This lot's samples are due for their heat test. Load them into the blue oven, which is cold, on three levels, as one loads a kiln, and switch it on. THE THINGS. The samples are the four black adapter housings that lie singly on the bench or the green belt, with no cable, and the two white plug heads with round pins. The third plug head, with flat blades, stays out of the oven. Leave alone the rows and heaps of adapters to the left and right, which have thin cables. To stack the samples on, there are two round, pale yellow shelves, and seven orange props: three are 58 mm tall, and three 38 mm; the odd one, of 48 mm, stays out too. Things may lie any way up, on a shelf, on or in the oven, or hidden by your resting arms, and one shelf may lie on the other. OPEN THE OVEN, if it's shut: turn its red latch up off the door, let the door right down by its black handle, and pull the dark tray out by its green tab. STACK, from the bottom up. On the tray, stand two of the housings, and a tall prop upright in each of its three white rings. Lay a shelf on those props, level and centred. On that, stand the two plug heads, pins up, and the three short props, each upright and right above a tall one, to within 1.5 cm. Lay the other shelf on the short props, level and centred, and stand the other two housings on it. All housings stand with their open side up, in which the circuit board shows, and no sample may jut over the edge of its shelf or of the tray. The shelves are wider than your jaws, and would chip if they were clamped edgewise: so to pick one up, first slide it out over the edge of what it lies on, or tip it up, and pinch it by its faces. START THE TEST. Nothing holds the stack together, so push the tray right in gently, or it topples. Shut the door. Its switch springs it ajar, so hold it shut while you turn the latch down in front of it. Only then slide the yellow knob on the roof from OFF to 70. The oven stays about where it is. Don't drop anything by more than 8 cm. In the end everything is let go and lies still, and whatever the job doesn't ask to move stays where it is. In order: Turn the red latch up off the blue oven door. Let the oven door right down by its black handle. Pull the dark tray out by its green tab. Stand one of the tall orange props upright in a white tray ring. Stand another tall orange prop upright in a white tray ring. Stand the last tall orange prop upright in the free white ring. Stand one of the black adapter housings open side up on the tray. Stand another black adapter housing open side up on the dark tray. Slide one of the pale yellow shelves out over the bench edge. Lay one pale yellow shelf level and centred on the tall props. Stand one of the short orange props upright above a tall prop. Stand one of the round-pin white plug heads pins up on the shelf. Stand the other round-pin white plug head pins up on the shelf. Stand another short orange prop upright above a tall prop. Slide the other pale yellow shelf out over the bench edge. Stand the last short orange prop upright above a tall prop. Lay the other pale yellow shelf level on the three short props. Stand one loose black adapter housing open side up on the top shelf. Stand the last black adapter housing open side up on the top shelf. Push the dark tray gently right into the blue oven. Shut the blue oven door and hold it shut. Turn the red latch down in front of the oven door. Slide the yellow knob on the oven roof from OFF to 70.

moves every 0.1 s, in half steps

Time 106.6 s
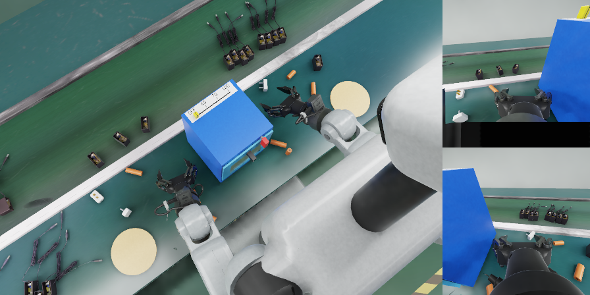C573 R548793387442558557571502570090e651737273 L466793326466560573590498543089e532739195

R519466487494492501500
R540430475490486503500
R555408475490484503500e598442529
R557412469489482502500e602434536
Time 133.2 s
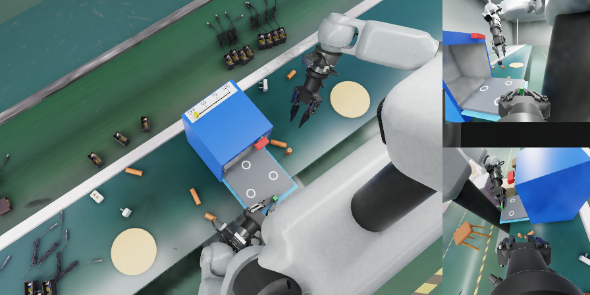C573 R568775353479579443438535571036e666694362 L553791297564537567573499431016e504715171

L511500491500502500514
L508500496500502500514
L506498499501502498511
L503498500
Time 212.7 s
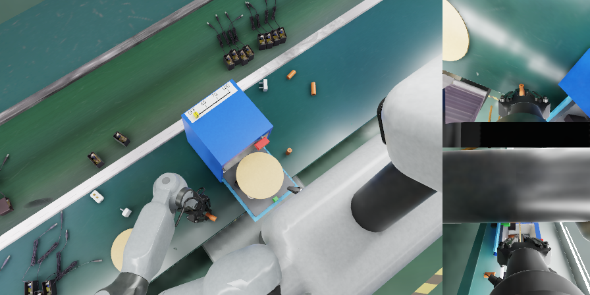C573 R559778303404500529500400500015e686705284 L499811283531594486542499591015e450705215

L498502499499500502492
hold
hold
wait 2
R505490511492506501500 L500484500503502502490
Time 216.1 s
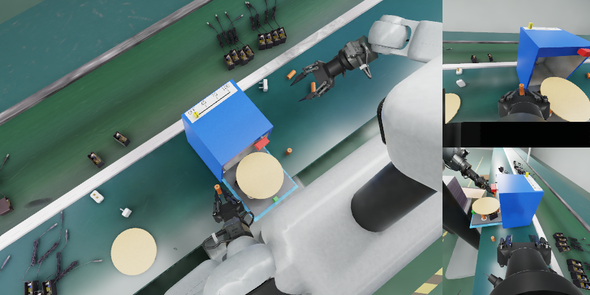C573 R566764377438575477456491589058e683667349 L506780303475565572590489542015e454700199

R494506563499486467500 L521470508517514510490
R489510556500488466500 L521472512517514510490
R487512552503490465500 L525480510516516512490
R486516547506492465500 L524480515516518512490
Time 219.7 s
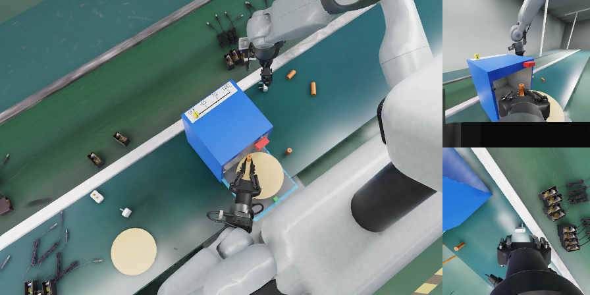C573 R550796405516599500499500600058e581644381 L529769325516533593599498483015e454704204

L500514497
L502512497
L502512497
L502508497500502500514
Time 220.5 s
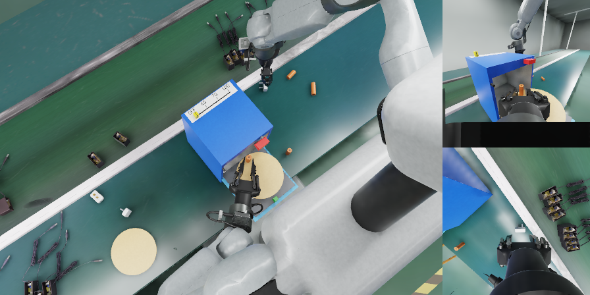C573 R550796405516599500499500600058e581644381 L529772325517533593599498483025e455705204

L501502496
hold
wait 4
R500524500500500500495 L497490483
R499546502500500500495 L495480469
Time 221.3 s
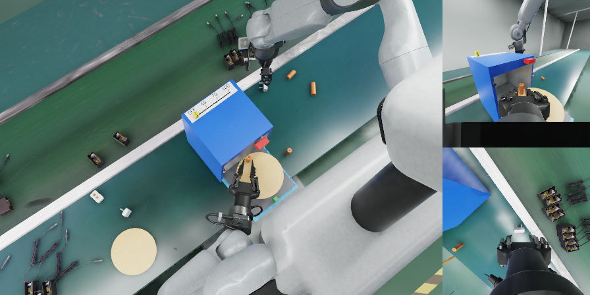C573 R550798406516599500499500600056e580645381 L529771322517534593599498483025e454703203

R501540496e463522490 L499482477
R499530494e459512485 L501482478
R502522501 L499478474
R498522499 L497480473
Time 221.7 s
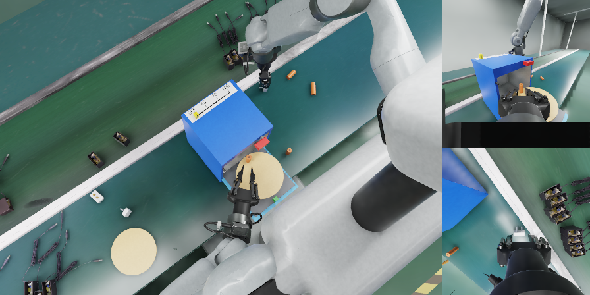C573 R550804406517599500499500600054e575649380 L528768317517534593599498483025e453697200

R501522496 L500482480
R500518497e480512493 L500486483
R500514497e479508492 L501490488
R501514498 L501494496
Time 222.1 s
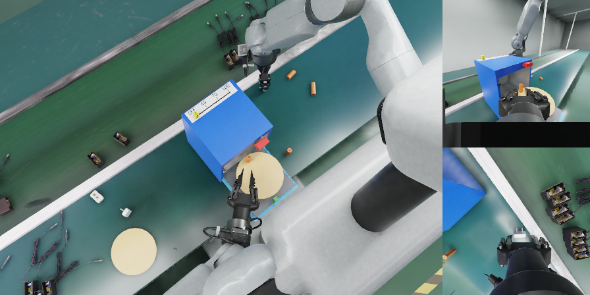C573 R550807406517599500499500600054e572651379 L527766314517534593599498483025e453694198

R500516497 L501496498
R499518494
R499518494
R498512496
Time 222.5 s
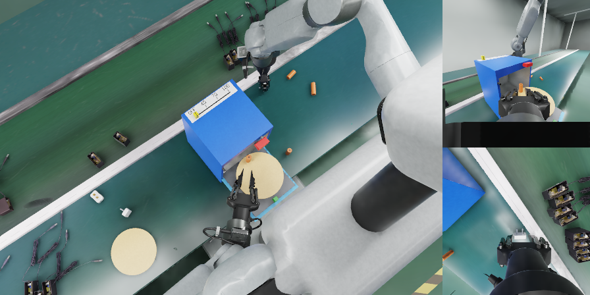C573 R550810406517599500499500600054e571653379 L527765314517534593599498483025e453693198

R500506497500500500478
R500504497500500500478
R498504496500500500485
R498504496500500500491
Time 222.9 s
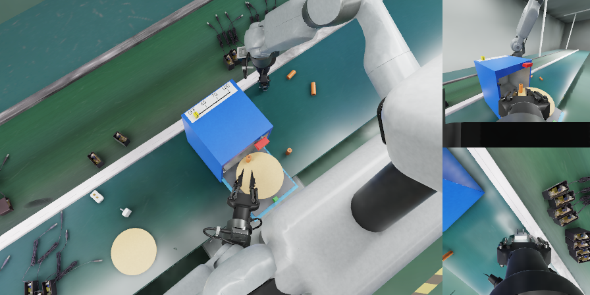C573 R550810406517599500499500600042e571653379 L528765314517534593599498483025e453693197

R500504497500498500491
R500504497500500500491
R500502497
R500502497
R500504497
R500504497
R500502497
R500502497
R500504497
R500504497
R500502497
R500502497
R500504497
R500504497
R500502497
R500484497 L494506495485498497500
R500468497 L487510491470496491500
R503444490498500506490 L484500496471496489500
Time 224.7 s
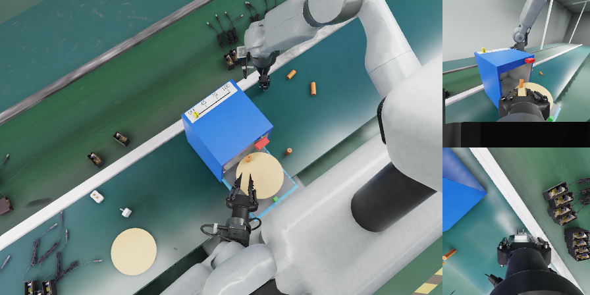C573 R550806404517599500499500600042e572650379 L526768312517546587599491486025e452690197

R506430485496502512490 L484496498474498491500
R509440487497502510490 L488498499480498493500
R514454473498504520490 L486498499477496494500
R521462451495506531490 L483506493471496492500
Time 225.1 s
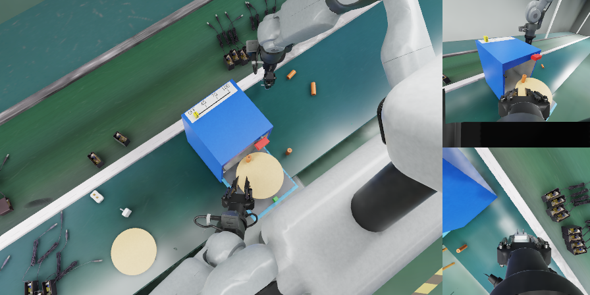C573 R551796399504600498500502600042e582638380 L524770309518562576598482491025e450686197

R528472458493506520490 L487494501484498496500
R526474460495506521490 L482500502481496496500
R518470451494506533490e598466504 L476510495470494493500
R526478457493506520490 L478500506485498497500
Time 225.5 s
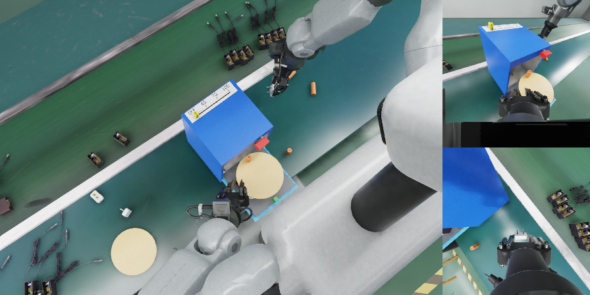C573 R555792390486599494502507600042e600631382 L520771308519573565597476498025e449684198

R525476462495506521490 L478500506485496497506
R516468450495506531490 L469512492470492493506
R526478457495508521490 L472502505482496497505
R519476457496506522490e595500495 L465502504484494498506
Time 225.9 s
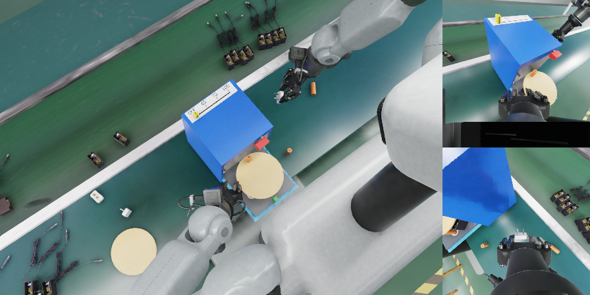C573 R558787382470595492504509600042e615629381 L516773306520582553596473506031e448684199

R513468448497504532490 L458512490472490495505
R517478456494506523490 L463504503483492500500
R510482458495506524490 L453506503483490500505
R498472452500504534490 L443514486472486495500
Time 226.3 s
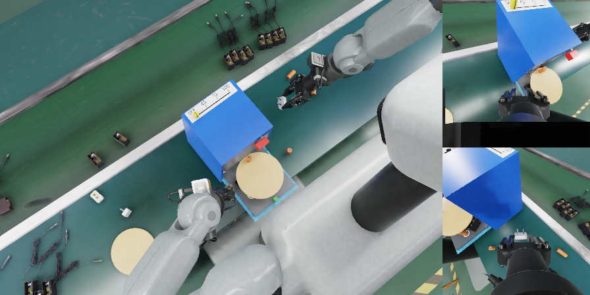C573 R559782374451587492503511599042e632630379 L509775302520590539594471518037e448685201

R508478434498504533490 L420514494475482497507
R502478440498504530490 L423514494480480498505
R499482453500502524490e569532483 L434514492483484500500
R500486456501502523490e561534484 L433514491484484501500
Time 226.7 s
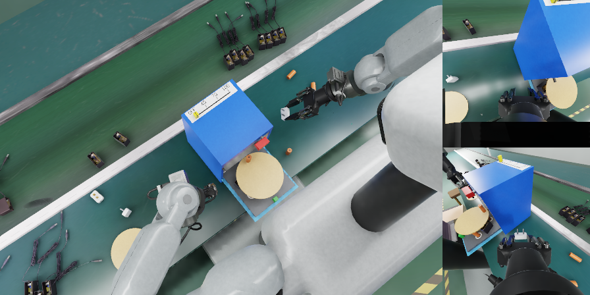C573 R560779363435576492501511599042e646636376 L496778299518595527590473533043e447683202

R492482453501502526490 L429516489486480499500
R495484445502500524490 L422518488484480501500
R494486444502500524490 L422518486484480501500e490472510
R495486442502502524490 L423518484484480501500
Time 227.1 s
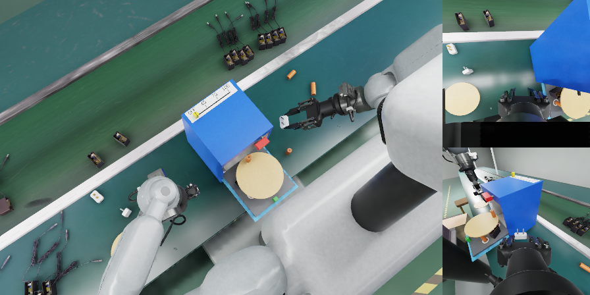C573 R558775354423563494498506600042e655644373 L482782296515597518585477548043e445680203

R495486442502502524490e572562468 L421518483484480501500
R496492460499502514490e559546469 L450510491492488501500
R492490467499506514490 L447510491492486501500
R486484458503506520490 L441514487488482499500
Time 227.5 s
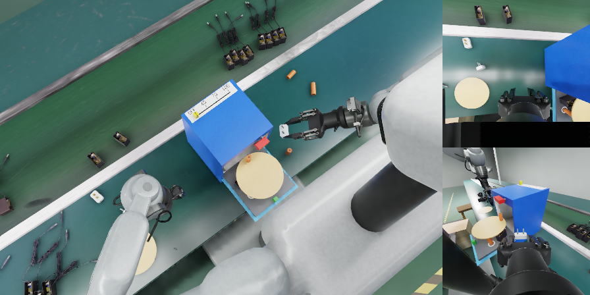C573 R556773345415553496497503600042e666654367 L471784293514598512578482560043e444676205

R485484445502508524490 L421518487487480501500
R491490464500508517490e567562437 L449510493492488501500
R491492471498512516490 L449510493492488501500
R484486464503512520490 L443512491490486500500
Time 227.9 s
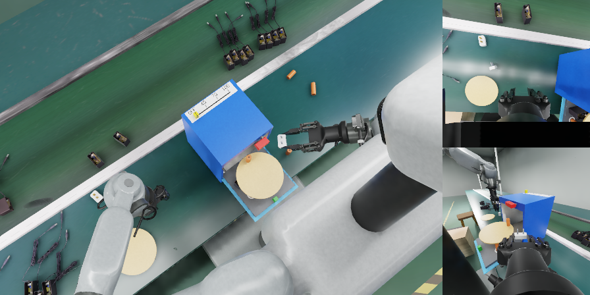C573 R554770336409542500500501600042e680667353 L460787291513599506571486569043e442672208

R485486459501516523490e574590366 L424516489489482502500
R489490477498512516490e538556419 L447510494493488500500
R479490475499512514490 L447508494493490500500e488470533
R468486462503512520490 L437510492490486500500
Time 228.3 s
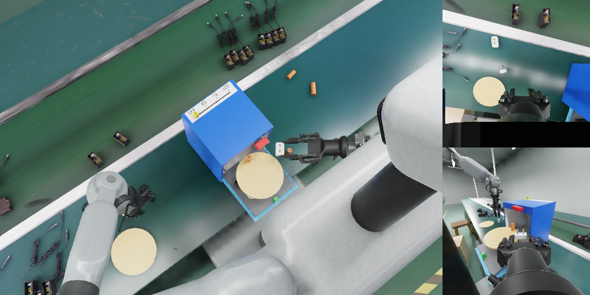C573 R551769329405531507507500600042e690681334 L449789289513599501564490576043e440667214

R466488455499514522490 L424512489489484502500
R474492474499512514490 L446508493492488501500
R475502487500508510490 L453506493493492503500
R474510491501506508490 L460506494494492501500
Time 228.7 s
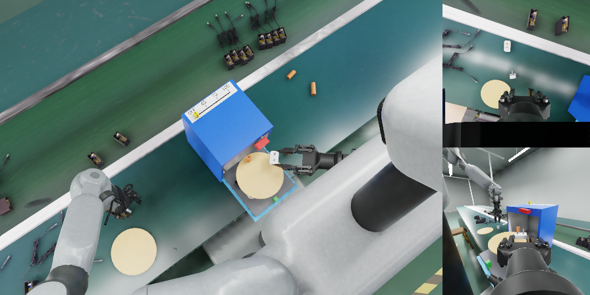C573 R546769323403522513513501599042e691692318 L439792287513599497558495581043e438661222

R476514492501506506490 L459504495494492501500
R479510492501504506490 L467504498496494499500e494472543
R482508494 L472502497497494500500
R486506495499502504490 L476502495496496502500
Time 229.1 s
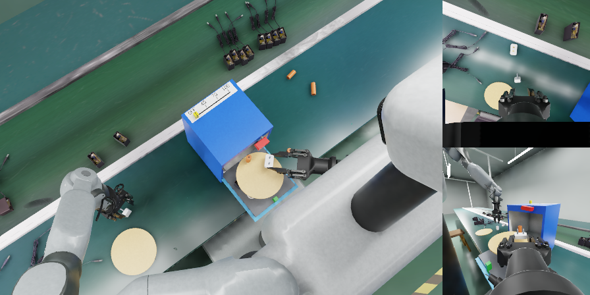C573 R543771321403520515515501599042e690699312 L434792287513599495554497584043e437657229

R488504496e494520471 L481502499497496500500
R488504496502502504490e494520471 L482500502e498482533
R488504499 L481500499497496500500
R490506497 L480500498
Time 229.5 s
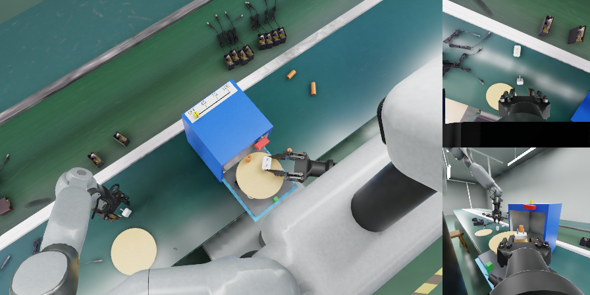C573 R541772320403518516516500599042e689702307 L430793286514599493552499586043e437655233

R490500500 L486500502
R494498501 L492498501
L498498503
L499498504
L499498504
L499498504
L498498503
hold
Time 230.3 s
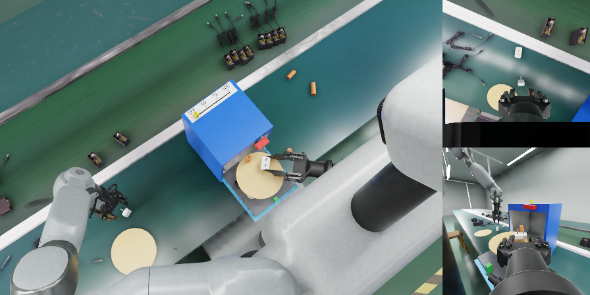C573 R540772320403517516516500599042e689703307 L429793286513599493552499586043e437654235

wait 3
R500506500
R500512500
R503516500
R503510500
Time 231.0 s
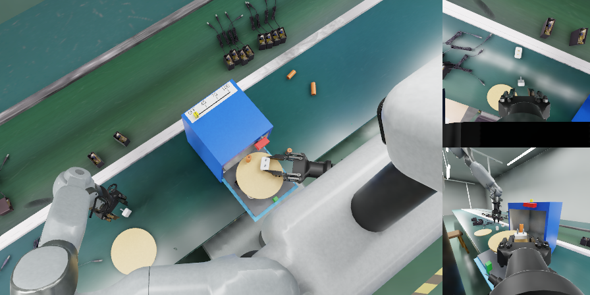C573 R540774320403517516516500599042e688705306 L429793286513599493552499586043e437654235

R503510500
R500510500
R500508500499500502514
R500504500499502502512
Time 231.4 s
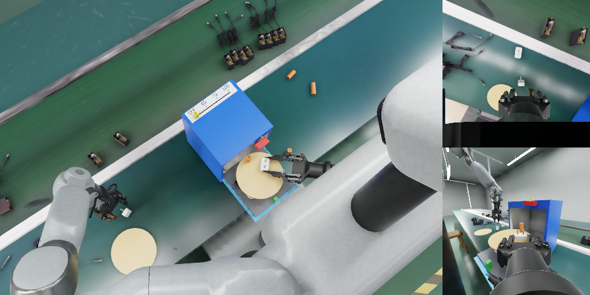C573 R540775320403517516516500599043e688705306 L429793286513599493552499586043e437654235

R502504501500502500509
hold
R504502501
R504502501
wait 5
R517494497 L499522502500498500500
